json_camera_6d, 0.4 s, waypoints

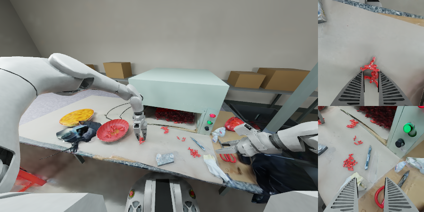R 382 258 548, -33 49 81, 81 -29 51, 72. L -137 259 706, 0 88 47, -100 1 -1, 38. Base. Camera 594, 0 -87 -50
{"right": {"position": [0.382, 0.258, 0.548], "rotation": [-0.479, -0.825, 0.300, 0.813, -0.288, 0.506], "gripper": 0.072}, "left": {"position": [-0.137, 0.259, 0.706], "rotation": [0.012, 0.472, -0.882, -1.000, 0.006, -0.010], "gripper": 0.038}, "base": [0.000, 0.000, 0.000]}

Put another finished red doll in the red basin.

{"right": {"position": [0.382, 0.258, 0.548], "rotation": [-0.479, -0.825, 0.300, 0.813, -0.288, 0.506], "gripper": 0.072}, "left": {"position": [-0.138, 0.244, 0.696], "rotation": [0.009, 0.470, -0.882, -1.000, 0.002, -0.009], "gripper": 0.032}, "base": [0.000, 0.000, 0.000]}
